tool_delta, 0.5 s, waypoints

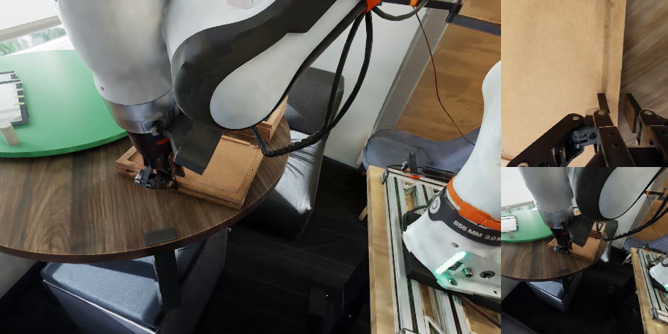R -94 354 370, 9 96 28, -29 29 -91, 22. Camera 391, 8 65 76, 99 -12 0

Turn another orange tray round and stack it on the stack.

R502498498500500500501
